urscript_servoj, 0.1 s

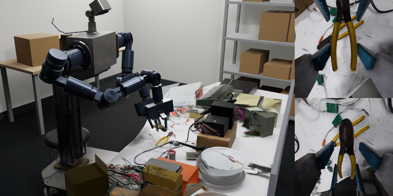R joints 150 -115 34 48 35 -94 -80, 452 -61 86, 11 9 -99, -65 -74 -14, 52. L joints -98 -118 160 -83 23 89 -25, 403 -19 77, 45 -23 -86, -64 -75 -13, 48. Camera 950 -1678 884, -32 88 -34, 94 34 0
servoj([2.6208, -2.0149, 0.5964, 0.8357, 0.6104, -1.6355, -1.3927]) # right
rq_move(110) # right
servoj([-1.7111, -2.0531, 2.7846, -1.4571, 0.3955, 1.5566, -0.4310]) # left
rq_move(123) # left

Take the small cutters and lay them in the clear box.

servoj([2.6353, -2.0134, 0.6071, 0.8628, 0.6166, -1.6687, -1.3830]) # right
rq_move(112) # right
servoj([-1.6939, -2.0216, 2.7942, -1.5152, 0.3985, 1.5784, -0.4224]) # left
rq_move(247) # left
